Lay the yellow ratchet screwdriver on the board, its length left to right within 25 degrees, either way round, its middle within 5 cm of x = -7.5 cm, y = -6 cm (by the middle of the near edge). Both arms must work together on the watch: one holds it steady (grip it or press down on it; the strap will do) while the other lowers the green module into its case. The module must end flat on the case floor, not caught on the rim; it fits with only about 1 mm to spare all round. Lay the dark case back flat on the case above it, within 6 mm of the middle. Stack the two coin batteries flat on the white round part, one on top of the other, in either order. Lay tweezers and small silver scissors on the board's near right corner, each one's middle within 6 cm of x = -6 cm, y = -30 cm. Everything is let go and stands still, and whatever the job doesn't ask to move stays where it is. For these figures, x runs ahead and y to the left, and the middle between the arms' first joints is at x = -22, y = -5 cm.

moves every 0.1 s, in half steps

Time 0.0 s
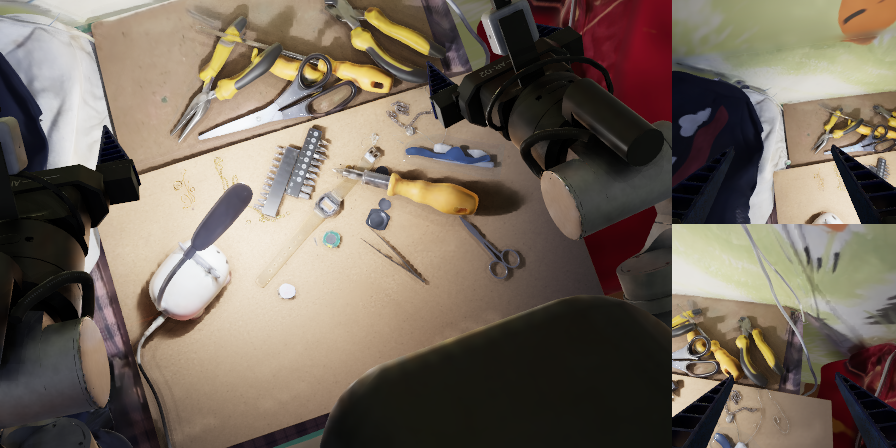C581 R538733337463561570588500547104e588694230 L434701302486558580599500517103e458696197

R495506484493490492460
R491512467487480481460
R484510463485474478460e547488552
R483512461483474477477e546486560
R486512460484472475489
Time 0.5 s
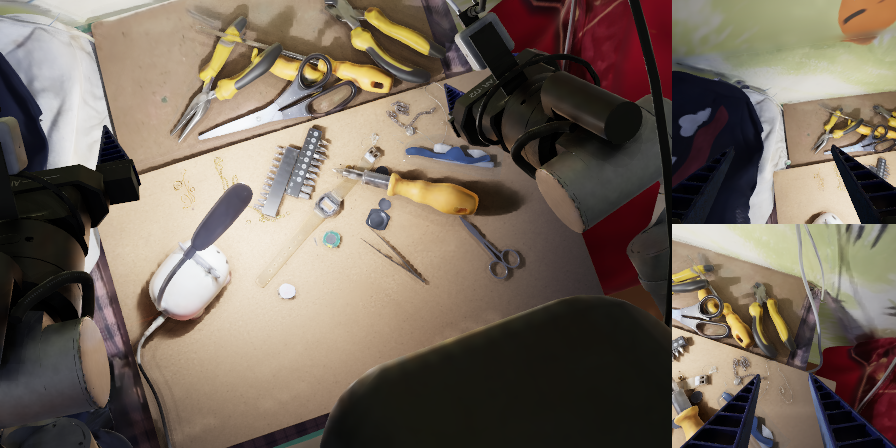C581 R537737330463574556579493561050e595692238 L434701302486558580599500517103e458696197

R482512458483472477500
R483512461483474477500
R483514461481474476500
R486514460481472476500
R488514461483472477500
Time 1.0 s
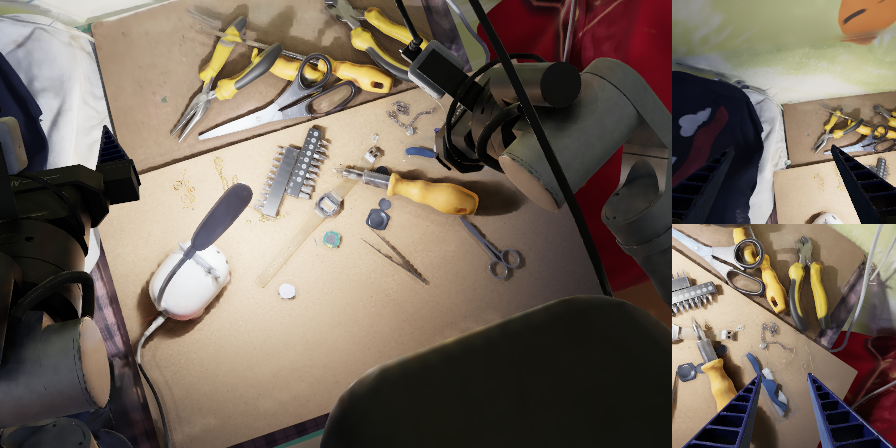C581 R533740319470589534560490579048e594691250 L434701302486558580599500517103e458696197

R487514458483474477500
R487514458481474476500
R486514460481472476500e482480561
R485514462485474478500e485478560
R496510479493484484500
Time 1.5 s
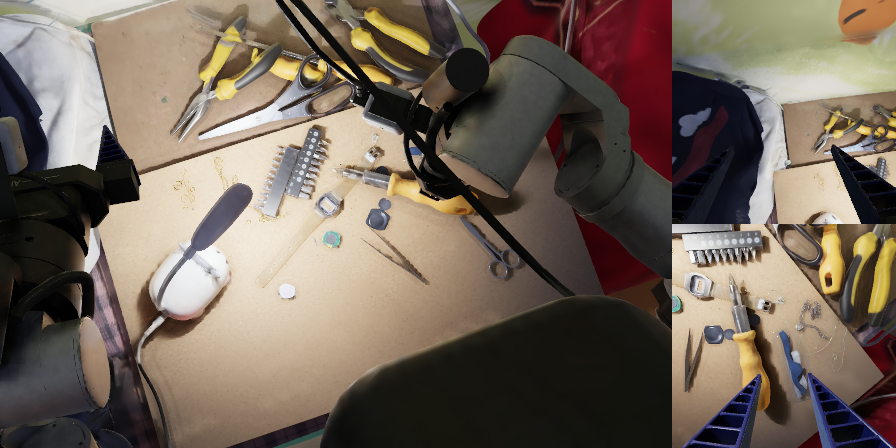C581 R530744307485598513537493593048e588687264 L434701302486558580599500517103e458696197

R495508481491488488500
R496508479489486487500
R491506479491486488500e490480538
R494506483494488490500e500476541
R499504493497492494500
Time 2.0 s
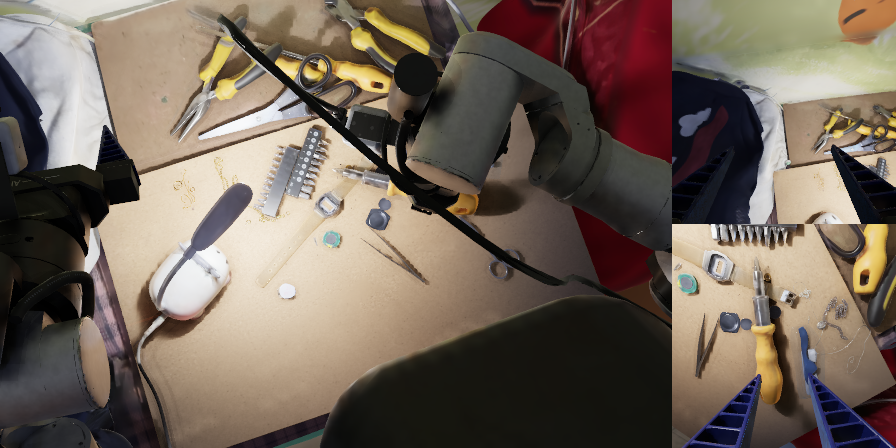C581 R529746303494600505527497596048e586683272 L434701302486558580599500517103e458696197

R498504492496494495500
R499504490495494493500
R496504486495492493500e497476535
R494504485495492493500e501470539
R502504497498492492500
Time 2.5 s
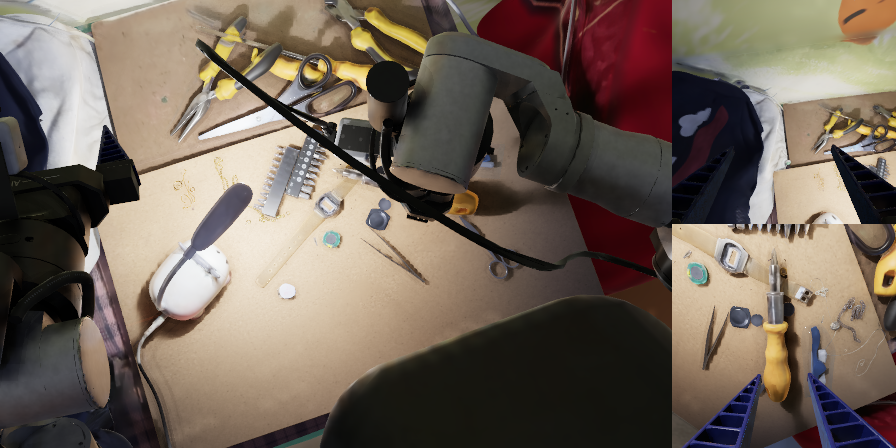C581 R529747300500600500522500598048e584680277 L434701302486558580599500517103e458696197

R497502496
hold
hold
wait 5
R505506491500506500500
R507514483500510500500
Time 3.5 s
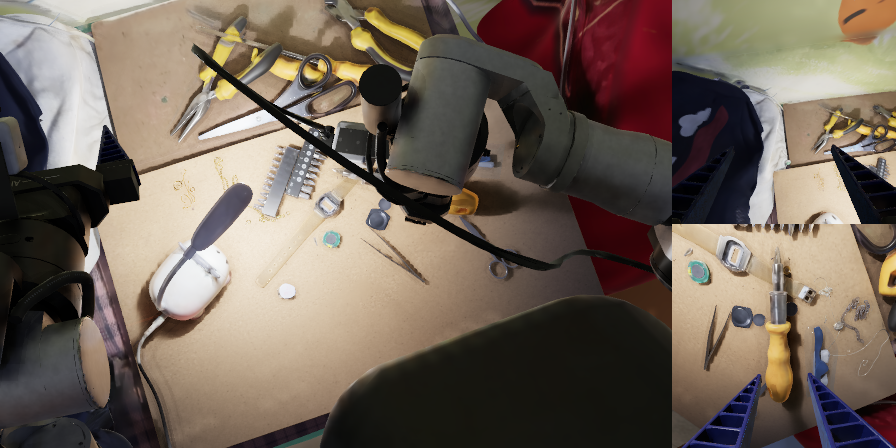C581 R529748299501600500523500597048e584679278 L434701302486558580599500517103e458696197

R506512485499508502500
R501514494e514482517
R500516500e513476526
R506516506
R502512501
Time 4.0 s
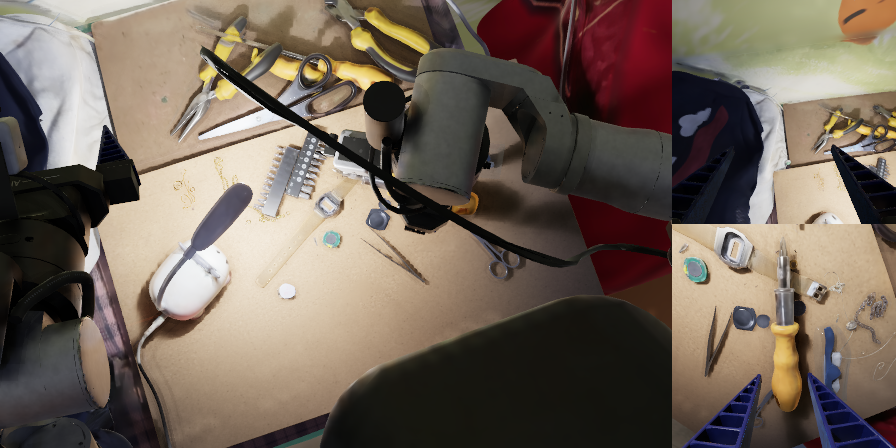C581 R529752297500600499525501597048e586677279 L434701302486558580599500517103e458696197

R503512504
R501512503e504486514
R500514500e503484515
R504512505
R503508502
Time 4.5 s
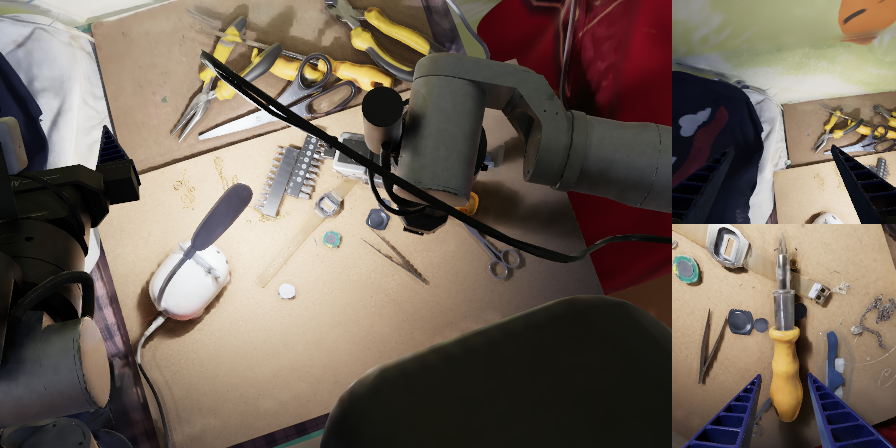C581 R529754297500600499525501597048e586676281 L434701302486558580599500517103e458696197

R503502502
hold
hold
R502502501501500498460
R502502501501500498460
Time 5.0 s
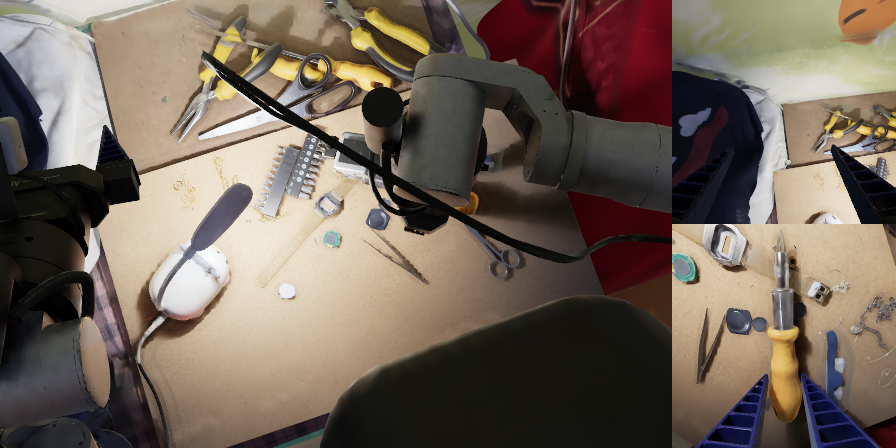C581 R529755297500600500525500597035e586676281 L434701302486558580599500517103e458696197

R500500500500500500465
R500500500500500500474
R500500500500500500474
R500500500500500500474
R499478497
R498458495
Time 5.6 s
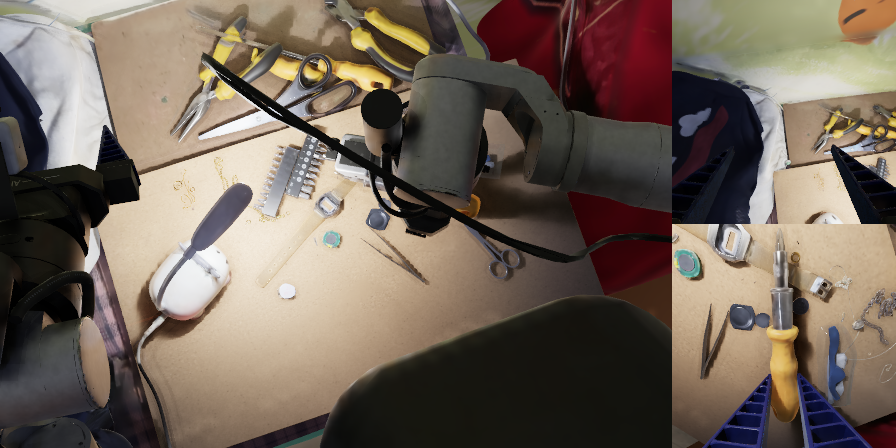C581 R530754297501600499525501597027e586675281 L434701302486558580599500517103e458696197

R491460472502492501490
R486474447502484501490e505488512
R488486440499482502490e501484514
R490492444502480501490
R488498436502480501490
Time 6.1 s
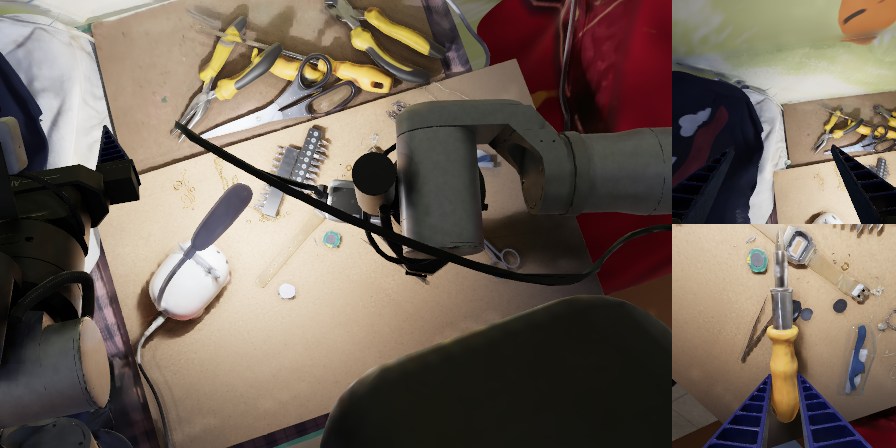C581 R527747286500600500514500599027e587673283 L434701302486558580599500517103e458696197

R487500429500480500490
R489502430498482499490e481494510
R488502427498480499490e475490516
R488498436500478500490
R487498433500480500490
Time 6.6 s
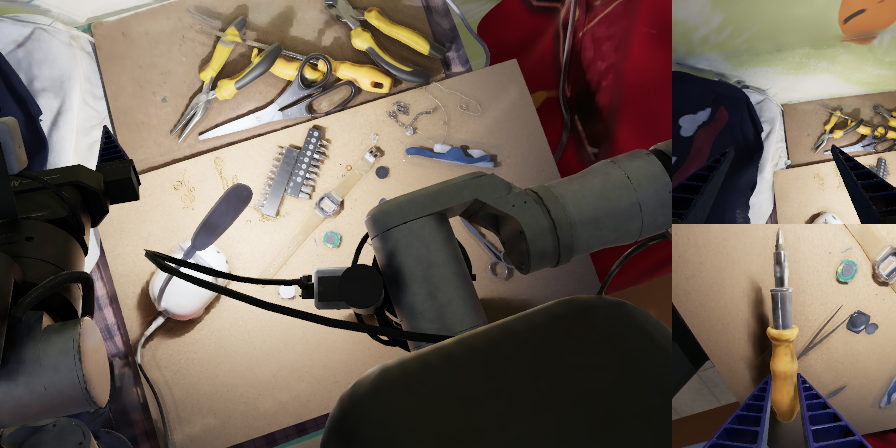C581 R524748266501600500496500600027e581674283 L434701302486558580599500517103e458696197

R488500436502482501490
R489500439500482500490e462492511
R495500460498488499490e469480522
R494508478502490501490
R497516477502494501490
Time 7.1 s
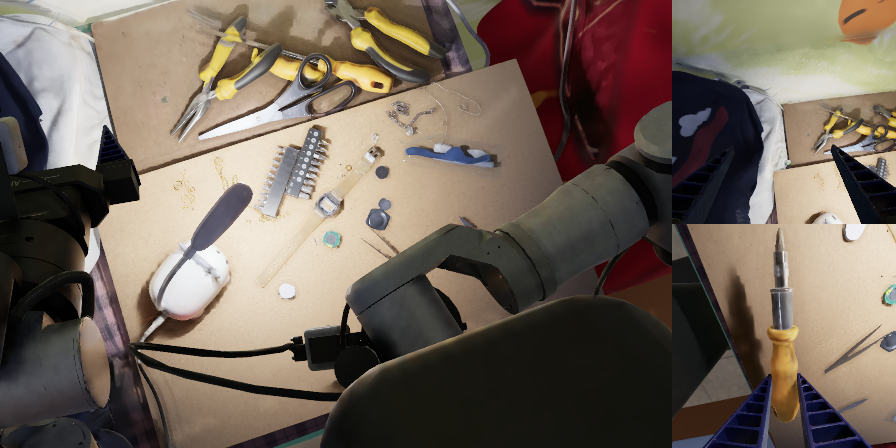C581 R522748256500600500485500599027e574674284 L434701302486558580599500517103e458696197

R497518473500494500490e479494504
R497516480498494499490e480488512
R498508495
R499510497
R499512497
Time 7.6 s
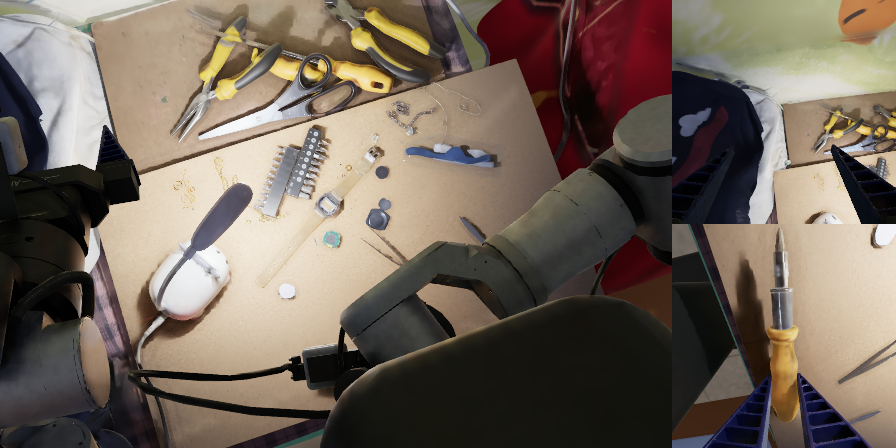C581 R521751252500600500482500598027e571673285 L434701302486558580599500517103e458696197

R501514498e491490508
R501514498e490488510
R501512503
R500510500
R498506499
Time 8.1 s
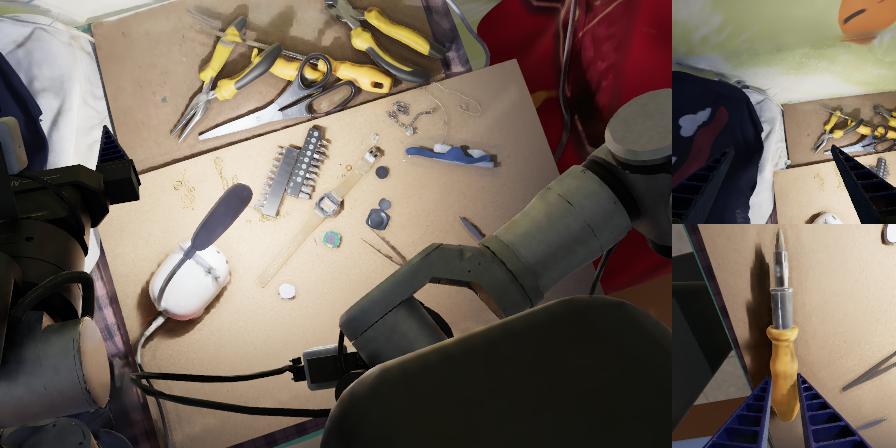C581 R521754252500600500482500598027e570672286 L434701302486558580599500517103e458696197

hold
hold
hold
R501500498500500500520
R500500500500500500520
R500500500500500500517
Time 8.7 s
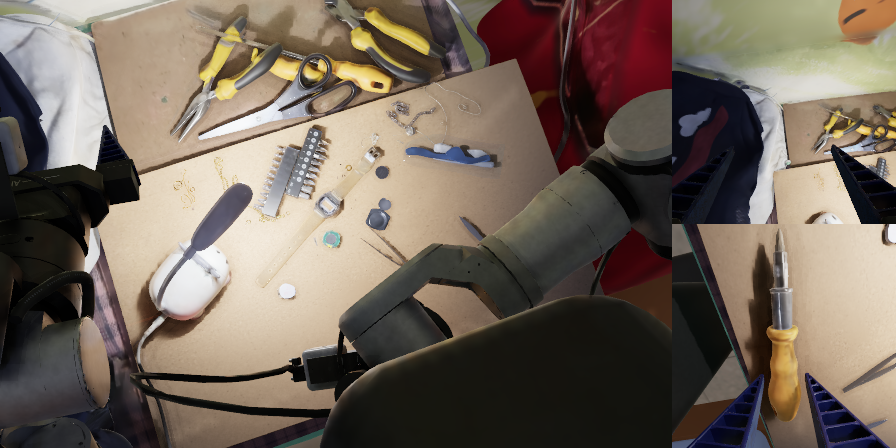C581 R521755252500600500482500598044e569672286 L434701302486558580599500517103e458696197

hold
hold
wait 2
R500478500
R500456500
R495454513501508503479
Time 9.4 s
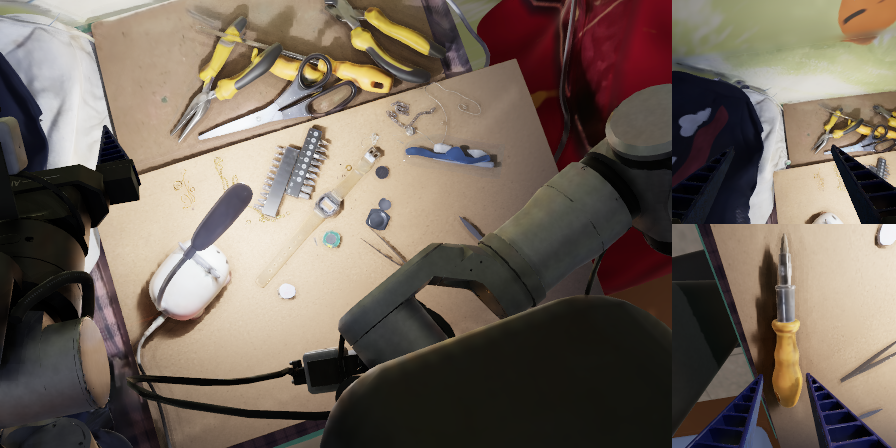C581 R521750252501600499483501598041e569671287 L434701302486558580599500517103e458696197

R495466525502518501479
R497482535502530501487e504472521
R493492542502536501500e509472521
R498500549503538499500
R495502545500540500500
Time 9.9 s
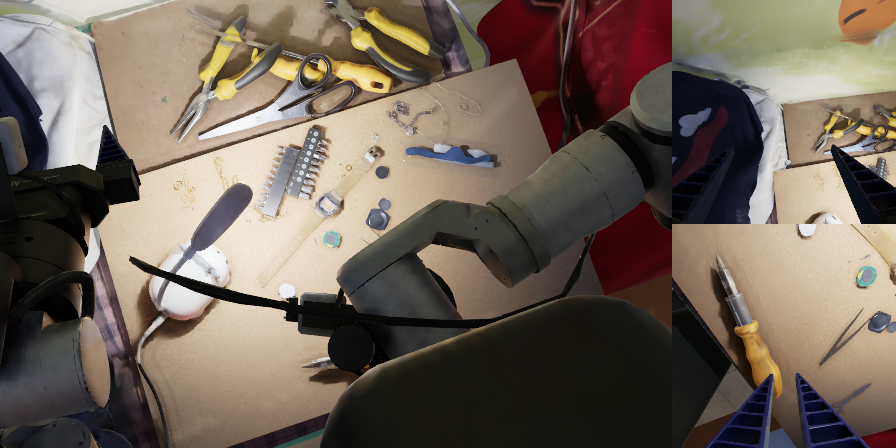C581 R520747260500600500511500599024e572667290 L434701302486558580599500517103e458696197

R498508545500540500500
R495512545500540500500
R497516546500540500500
R498516545500538500500e514496503
R500510528500524500500e507494504
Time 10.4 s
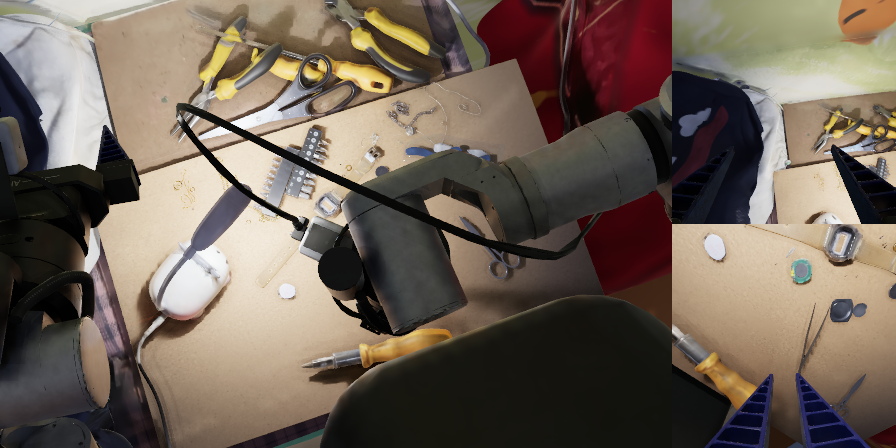C581 R520750271500600500543500591024e576667290 L434701302486558580599500517103e458696197

R498508524500520500500
R495508525500522500500
R499510527500522500500
R500508521500516500500
R499506518500514500500
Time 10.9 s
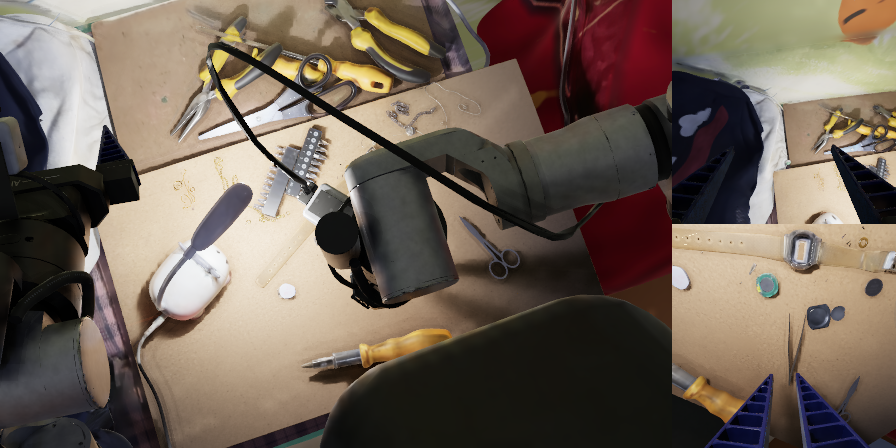C581 R519752276500600500556500583024e577667290 L434701302486558580599500517103e458696197

R498506515500512500500
R499506513500512500500
R500504512500512500500
R498504512500512500500
R499504511499510502500
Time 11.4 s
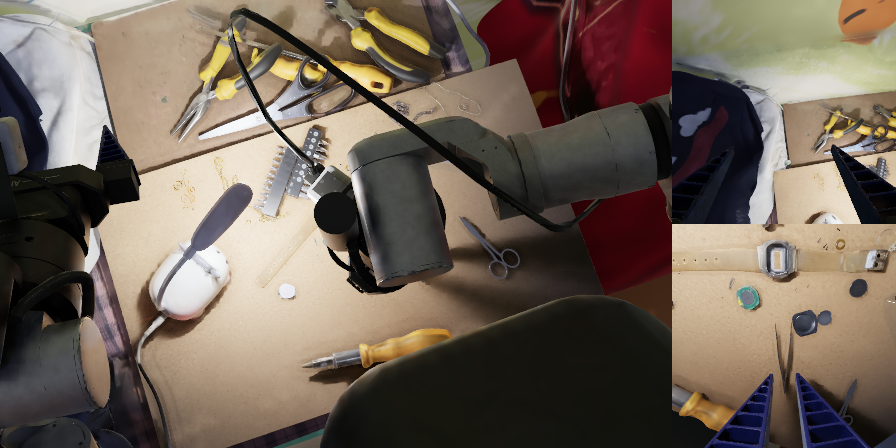C581 R519754279500600500564500577024e577667289 L434701302486558580599500517103e458696197

R499502506
R501500503
hold
hold
R499504502
R500510500500498500500
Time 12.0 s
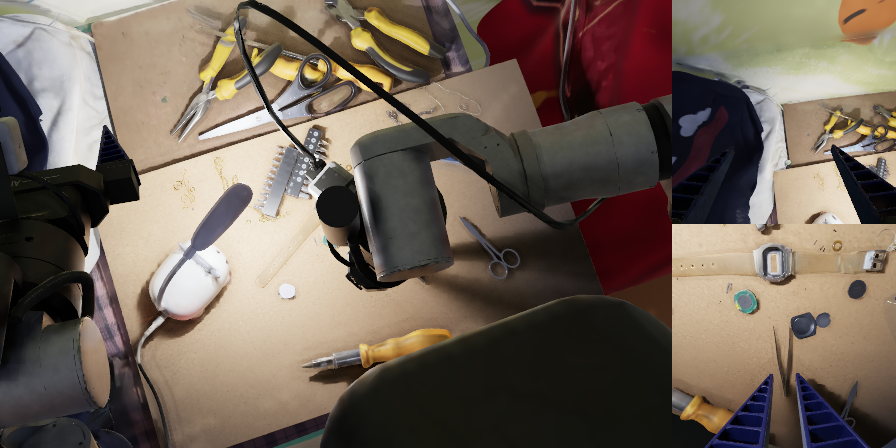C581 R519754279500600500565500576024e578667289 L434701302486558580599500517103e458696197

R500512500
R499514497
R501514498
R502510497
R501506498
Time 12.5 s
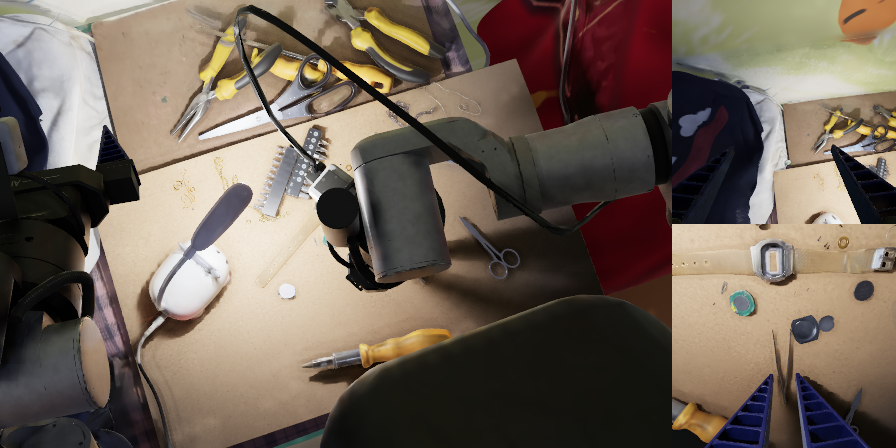C581 R519757279500600500565500576024e577668289 L434701302486558580599500517103e458696197

R498506499
R500506500
R501506498
R501506498
R501506498
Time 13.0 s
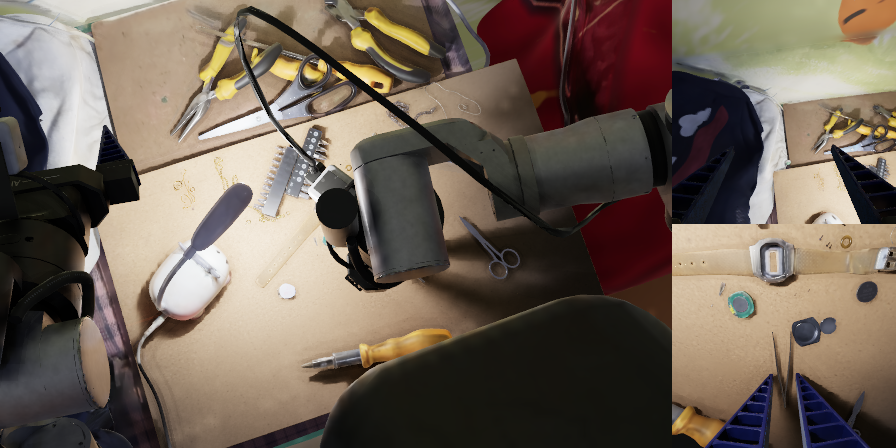C581 R519758279500600500565500576024e577669288 L434701302486558580599500517103e458696197

R501506498
R499504497
R499504497
R500506500
R501506498
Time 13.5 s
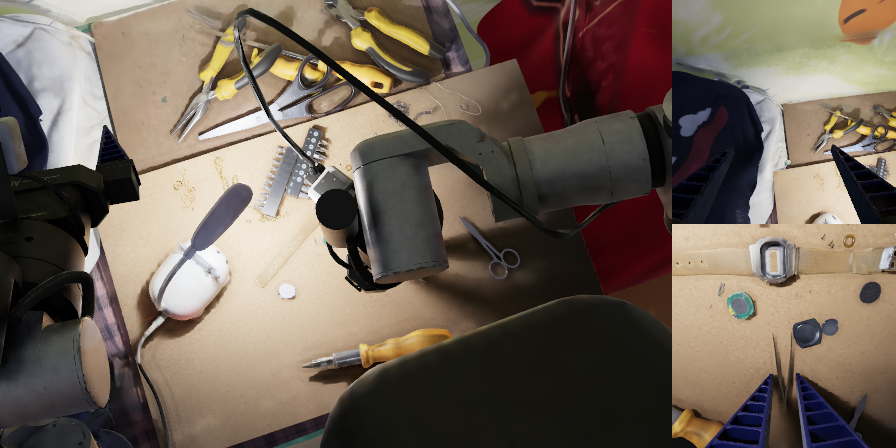C581 R519759279500600500564500576024e577669288 L434701302486558580599500517103e458696197

R500500500
hold
R500498500
R500496500
hold
R500498500
R499500502
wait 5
R500502500500500500494
R500502500500500500494
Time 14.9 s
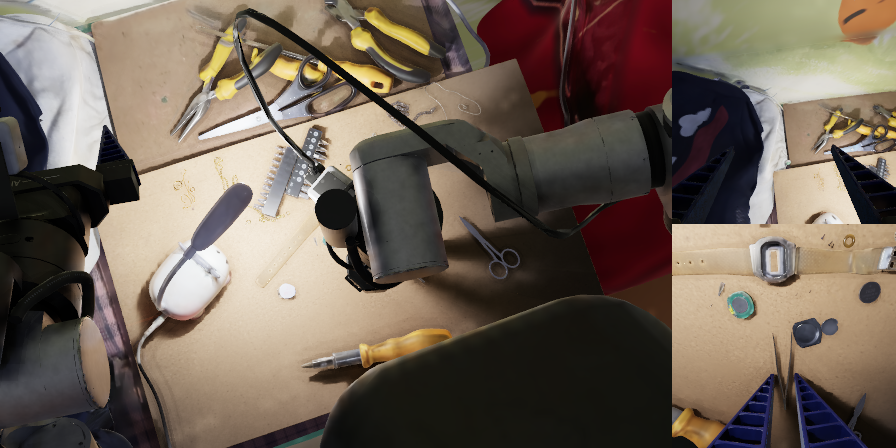C581 R519759279500600500564500577021e577669288 L434701302486558580599500517103e458696197

R500500500500500500488
R501500498500500500489
R501500498500500500491
R501500498500500500494
R500500500500500500495
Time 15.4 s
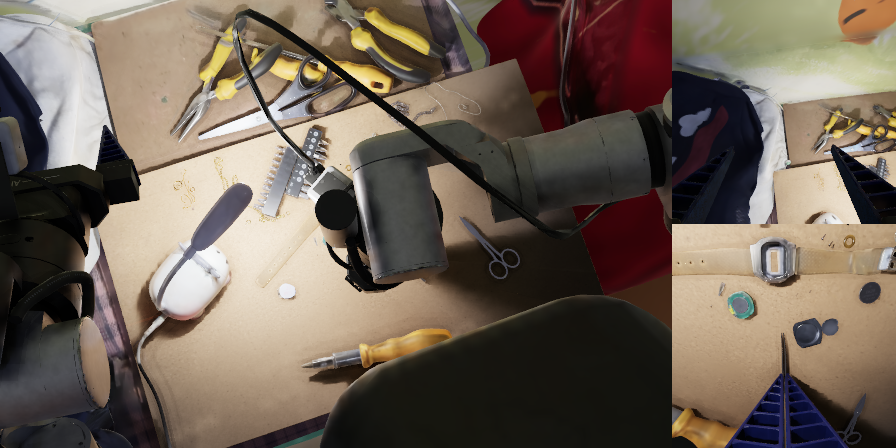C581 R519759279500600500564500577003e577669288 L434701302486558580599500517103e458696197

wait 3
R500500500500500500504
R513482498500504500500
R524466498500510500500
R546474496500516500500
R561490493499522502500
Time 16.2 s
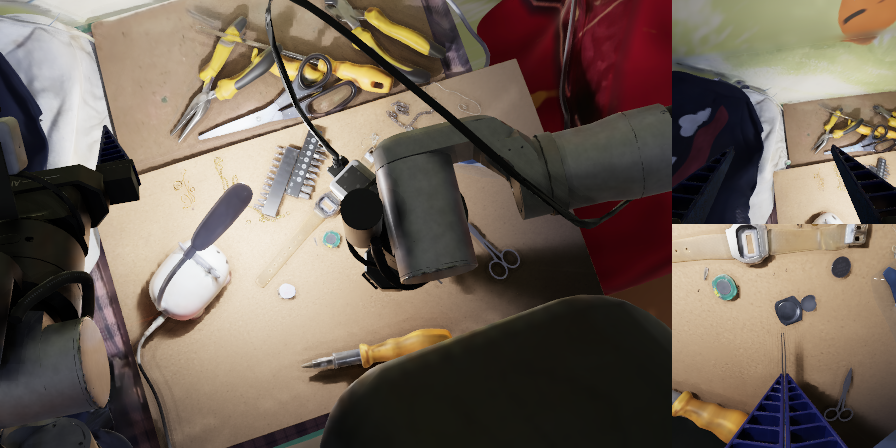C581 R526754279500600500571500571003e584667289 L434701302486558580599500517103e458696197

R574500491500524500500
R544500495500514500500
R543498492499514502500
R556498495499522502500
R575500494500526500500
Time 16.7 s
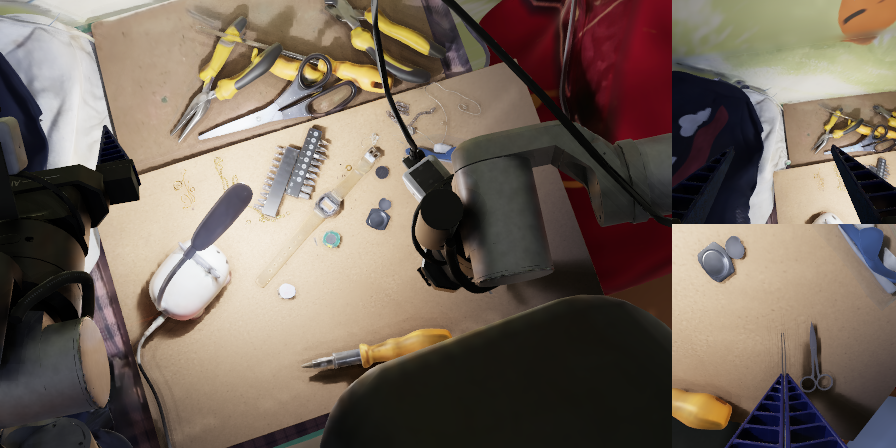C581 R540754277500600500581500558003e598665286 L434701302486558580599500517103e458696197

R542498494500516500500e548496476
R545498493500516500500e549494475
R557498493499522502500
R576500492500524500500
R546500496500516500500
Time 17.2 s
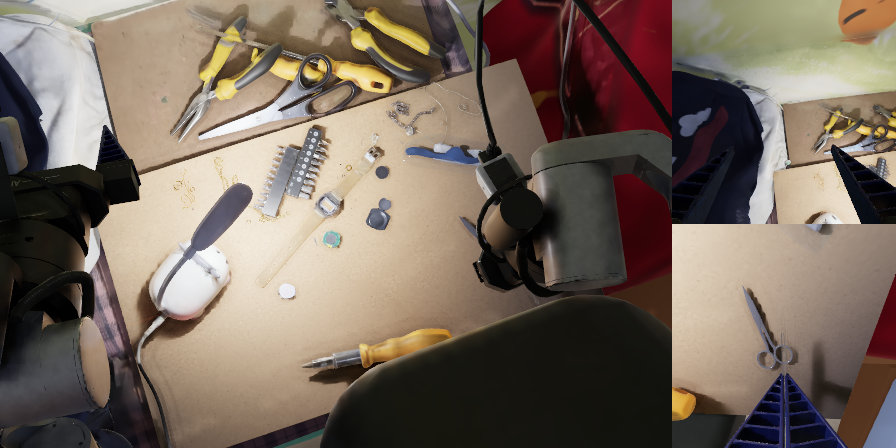C581 R556754276500600500591500541003e614660279 L434701302486558580599500517103e458696197

R540500495500514500500
R539500497501516503500
R546500496500514500500
R533500498500512500500
R526500499500510500500
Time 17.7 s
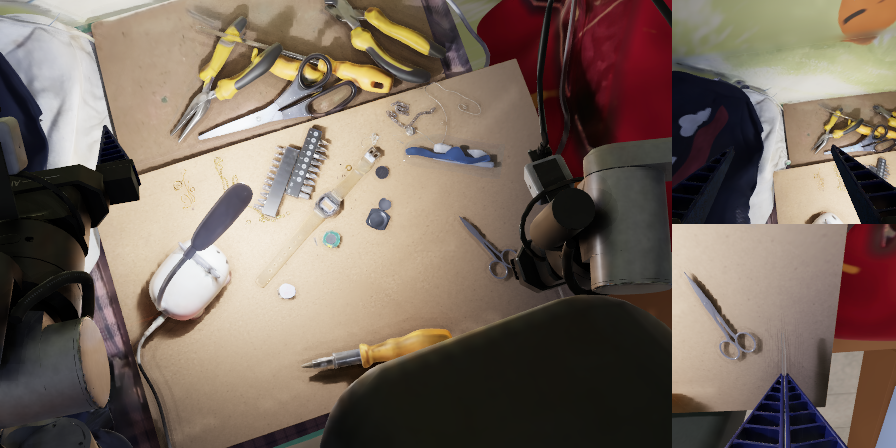C581 R566755275500600500595500530003e621655275 L434701302486558580599500517103e458696197

R517500498500506500500
R509504500
R503510502
R505512503500502500500
R505514498
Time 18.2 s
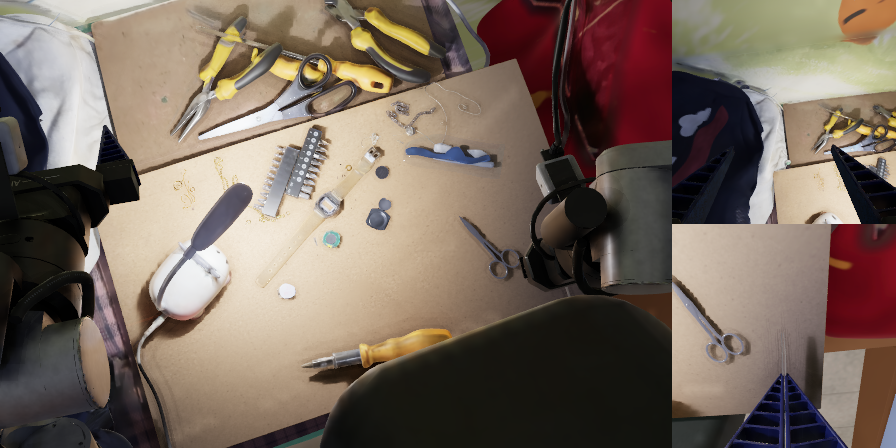C581 R568756275500600500596500527003e623654274 L434701302486558580599500517103e458696197

R505514498e504512489
R506514497500502500500
R502508501
hold
hold
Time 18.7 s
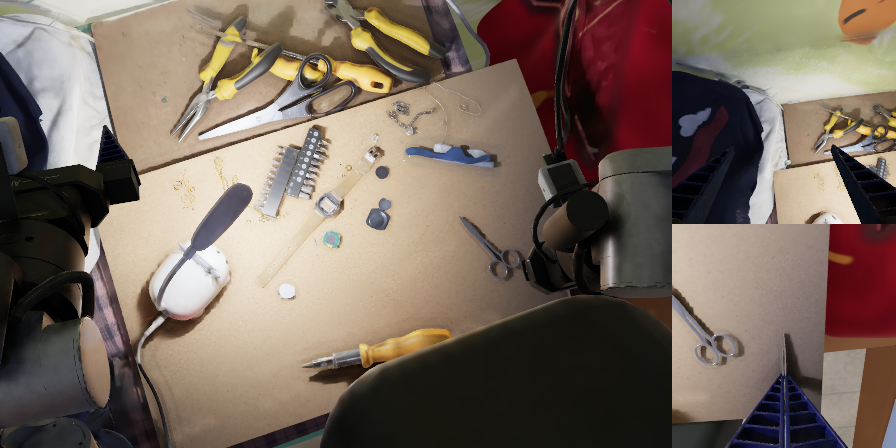C581 R569758274500600500596500527003e623655272 L434701302486558580599500517103e458696197

hold
hold
hold
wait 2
R500500500500500500514
R500500500500500500514
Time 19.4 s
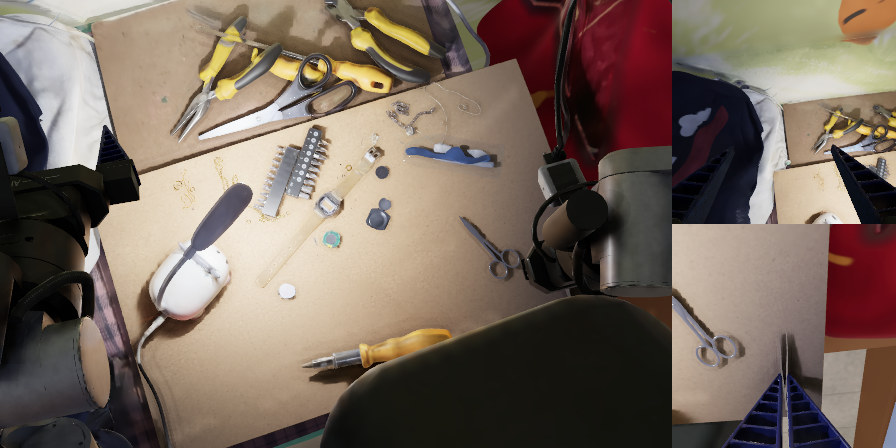C581 R569758274500600500596500527006e623656272 L434701302486558580599500517103e458696197

R500500500500500500510
hold
hold
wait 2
R496484503
R491468504500496500500
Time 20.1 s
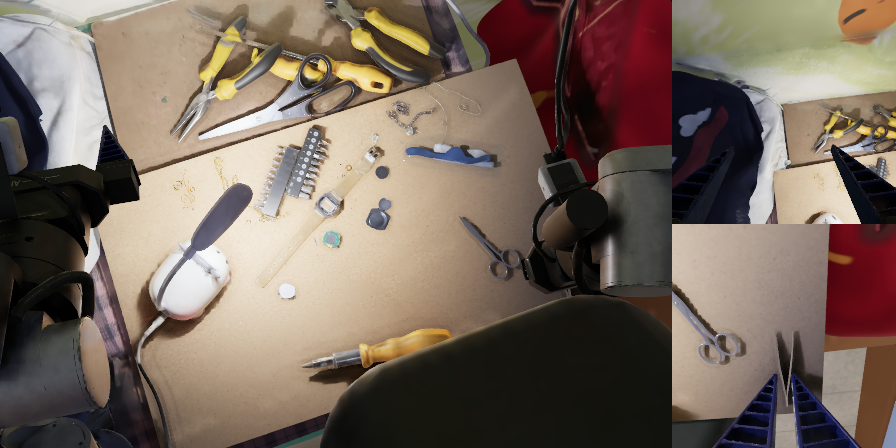C581 R568757274500600500596500527016e623656273 L434701302486558580599500517103e458696197

R468472516500482500500
R450488524500470500500
R440498526502466501500
R451500523500470500500
R467500514500480500500
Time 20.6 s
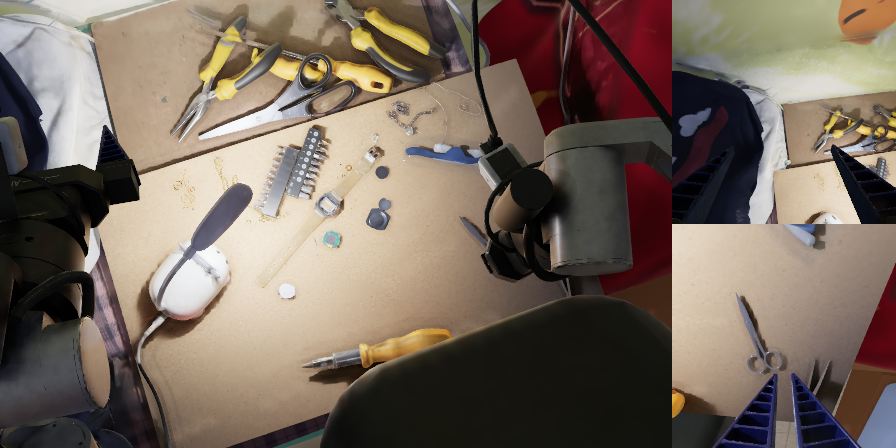C581 R556754280499600500587501549016e614659279 L434701302486558580599500517103e458696197

R474500513501484498500
R475500511499482497500
R474500513500484500500
R481500510500488500500
R486500504500490500500
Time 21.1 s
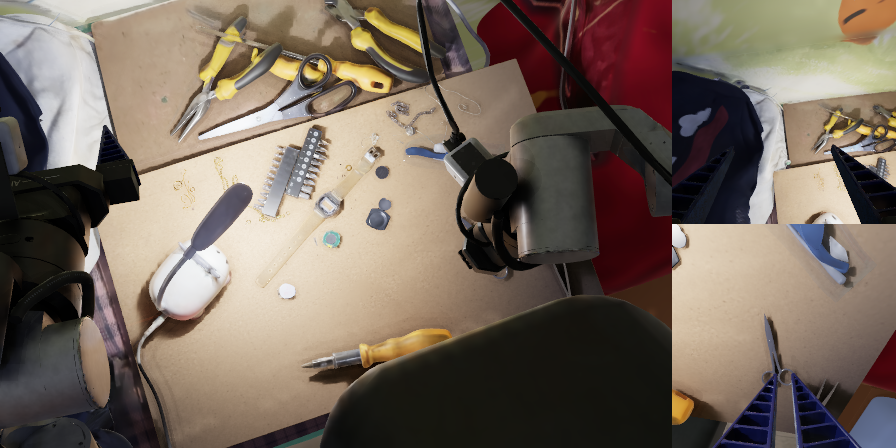C581 R550754282499600500581500558016e609661282 L434701302486558580599500517103e458696197

R492500502500494500500
R494500503501494498500
R493500505501492498500
R490500506500492500500
R490500506498492499500
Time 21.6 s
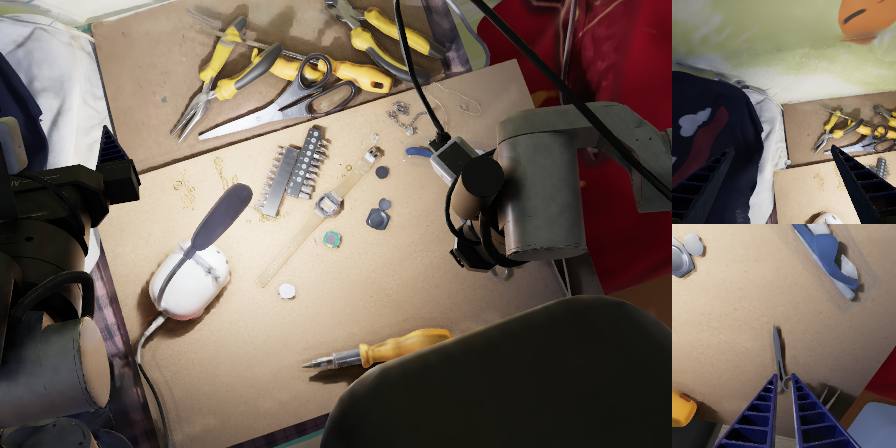C581 R547754283499600500577500563016e606662284 L434701302486558580599500517103e458696197

R492500502
hold
hold
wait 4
R496508503500494500500
R494512503500488500500
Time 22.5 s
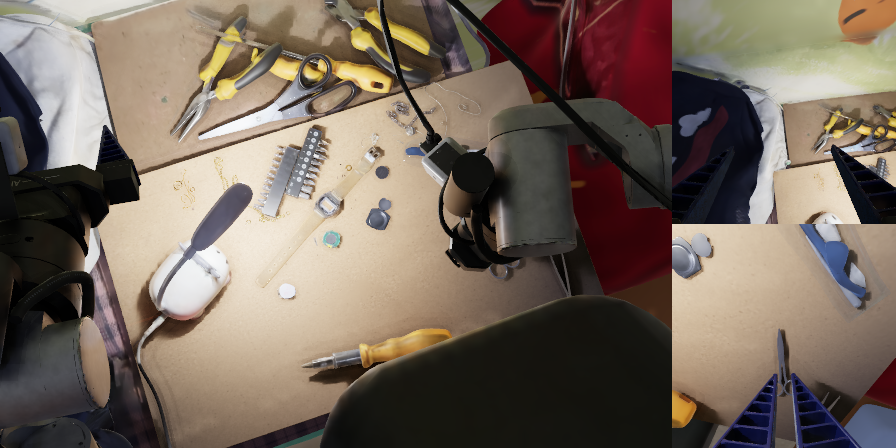C581 R546755284500600499574500567016e604662284 L434701302486558580599500517103e458696197

R493512505502490501500
R495510504502494501500
R497510501
R497512501
R499514502
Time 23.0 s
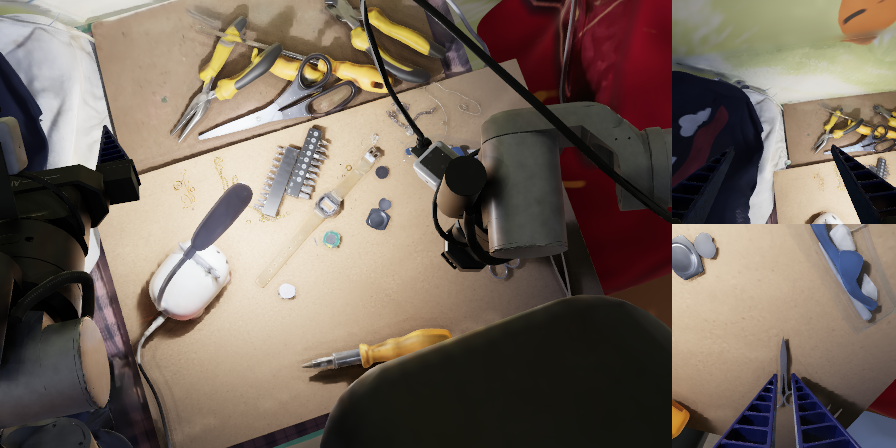C581 R545758284499600500571500570016e603664284 L434701302486558580599500517103e457696197

R500512500
R501506498
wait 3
R501500498
hold
R501500498500500500494 Le475494491
R501500498500500500494 Le475494491
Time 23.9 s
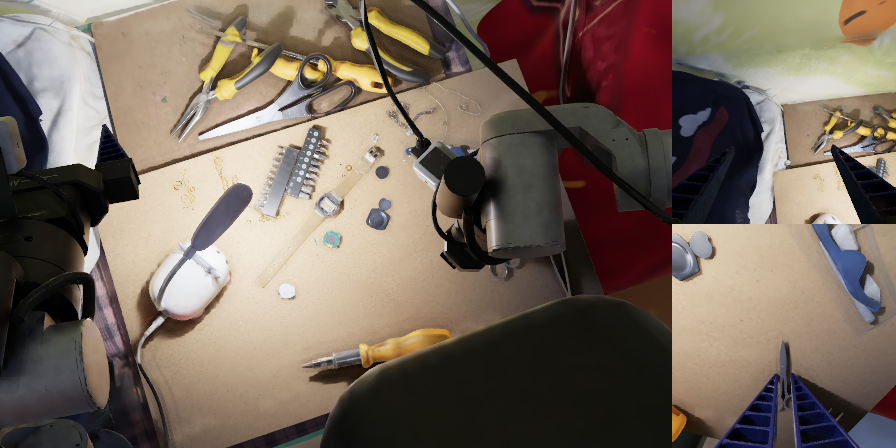C581 R545759284500600500571500570013e602664284 L434701302486558580598500517103e456695196

R501500498500500500492
R501500498500500500493
R500500500500500500495
R502500501500500500495
R502500501500500500495
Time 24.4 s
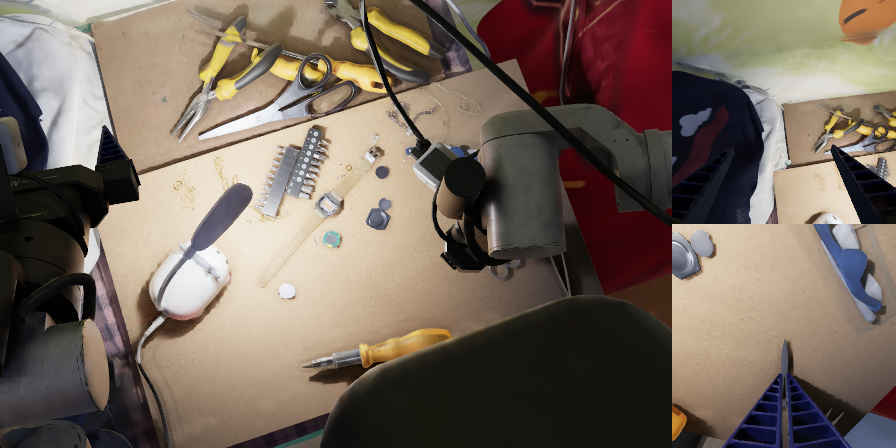C581 R545759284499600500571500570007e603664284 L434701302486558580599500517103e455695196

R500500500500500500495
R502484497500502500504 L500498484494490490494
R507468492 L497498469488478480494
R519472483500518500500 L498492467488472477488e478494520
R528486475500532500500 L501494466488472477488e465490517
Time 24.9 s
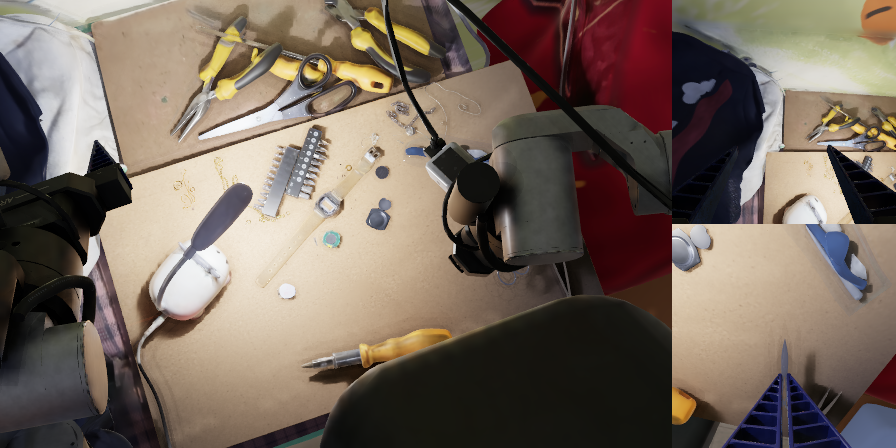C581 R548755281500600500578500563007e606662283 L434701296483567572593488533093e453694199

R540496465500536500500 L503498465487476479488
R541498463500536500500 L507502467487476479488
R537502463500536500500 L508504470488474477488e483492522
R533504466499536502500 L510506469488474477488e408466492
R521516480499520502500 L510512466487474479488
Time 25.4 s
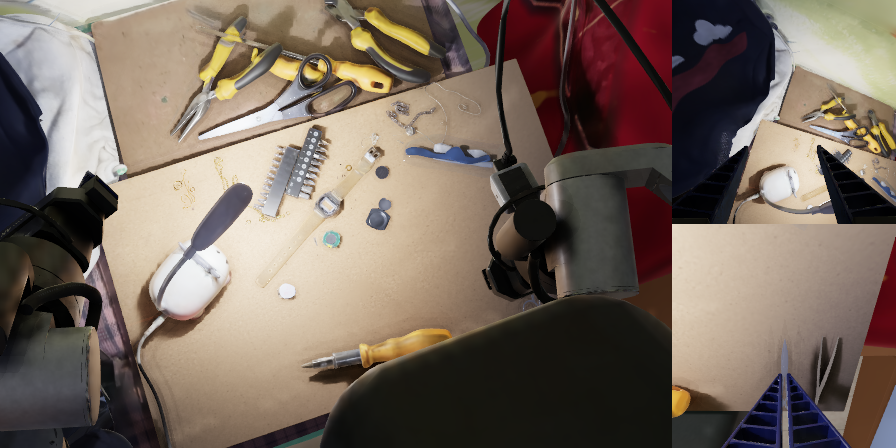C581 R558755273500600500593500536007e616661276 L436703287483579559578474557072e442690202

R511528492 L510516466483476481488
R501520498e501516487 L515516469485476478488e407438494
R502508497e501512489 L509516471486476481488
L506510481492486489488
L506508485493488492488e475478500
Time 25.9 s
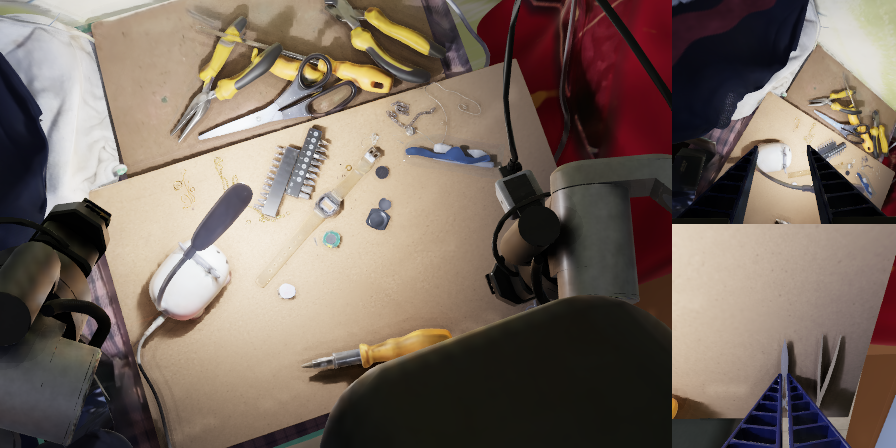C581 R559759272500600500594500535007e617663274 L439707280487587547560469574051e426680200

L508508482491484488488e471474498
L506508485492488489488
L504506489496490491488
L503506490495490493488e480478495
L503506490495492493488e471470495
